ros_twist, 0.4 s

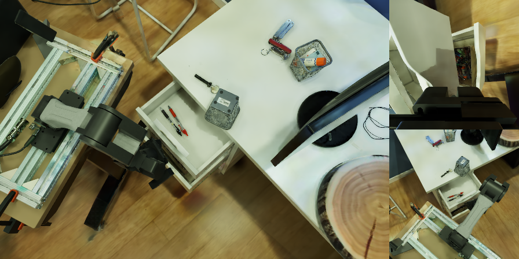R 263 112 -104, 25 53 -81, -44 -68 -58, 0. Camera 508 -100 1031, -12 26 -96, 90 43 0

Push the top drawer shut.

twist: {linear: {x: 0.060, y: 0.163, z: -0.010}, angular: {x: 0.37, y: -0.18, z: -0.01}}
gripper: {position: 0.000}
